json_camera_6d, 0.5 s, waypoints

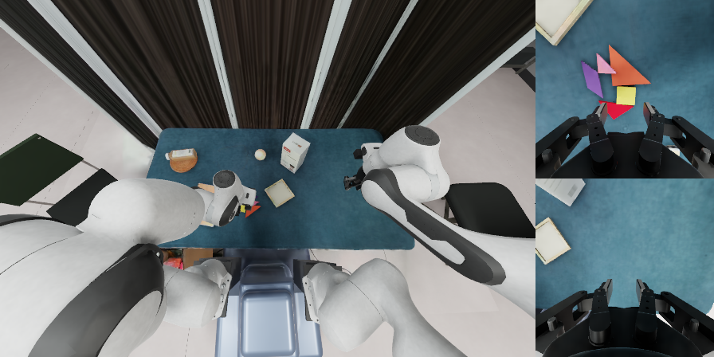R 344 33 680, 0 40 92, 100 -3 2, 36. L -136 132 834, 0 40 92, -18 90 -39, 54. Camera 879, 0 -40 -92
{"right": {"position": [0.344, 0.033, 0.680], "rotation": [-0.032, -0.915, 0.402, 0.999, -0.028, 0.017], "gripper": 0.036}, "left": {"position": [-0.136, 0.132, 0.834], "rotation": [0.984, 0.162, -0.072, -0.177, 0.902, -0.393], "gripper": 0.054}}

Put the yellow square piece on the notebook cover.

{"right": {"position": [0.344, 0.033, 0.680], "rotation": [-0.032, -0.915, 0.402, 0.999, -0.028, 0.016], "gripper": 0.036}, "left": {"position": [-0.129, 0.140, 0.844], "rotation": [0.969, 0.226, -0.102, -0.248, 0.886, -0.392], "gripper": 0.054}}
